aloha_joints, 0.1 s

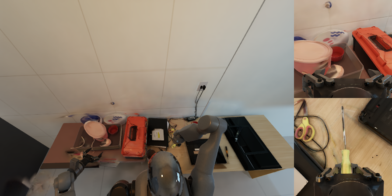R joints 71 72 -138 118 -142 14 20, 398 -232 64, 17 -8 -98, -78 -62 -9, 24. L joints 130 -52 -111 -121 -52 34 51, 302 461 273, 78 -30 -55, -36 -93 0, 103. Camera -75 68 1272, 68 -3 -73, -5 -100 -1
[2.260, -0.907, -1.933, -2.114, -0.914, 0.591, 0.897, 1.00, 1.238, 1.250, -2.416, 2.054, -2.483, 0.245, 0.341, 0.23]

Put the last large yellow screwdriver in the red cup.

[2.260, -0.907, -1.933, -2.114, -0.914, 0.591, 0.897, 1.00, 1.253, 1.195, -2.399, 2.069, -2.458, 0.280, 0.351, 0.00]
